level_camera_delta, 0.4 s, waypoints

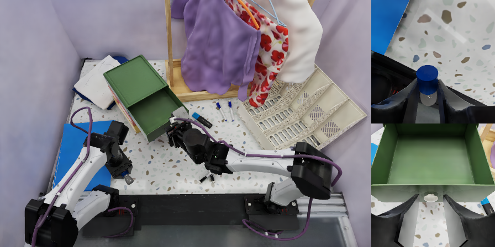R -49 764 404, -57 21 80, 81 -1 58, 38. L -228 892 267, -7 99 8, 79 1 62, 26. Camera 973, 1 88 48, 100 -1 0

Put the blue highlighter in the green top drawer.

R545513489496498496501 L500500500500500500474
